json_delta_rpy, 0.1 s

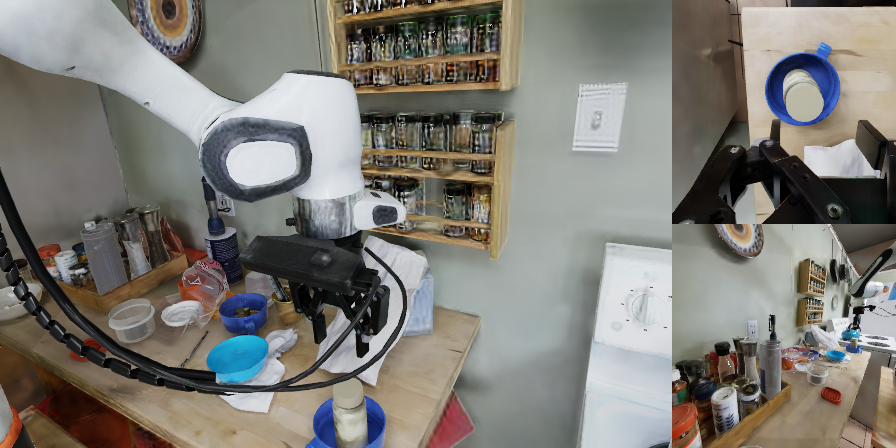R 334 -322 186, -1 0 -100, 0 100 0, 64. Camera -64 -601 547, 77 53 -36, 54 -84 -8

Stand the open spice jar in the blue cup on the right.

{"done": true}
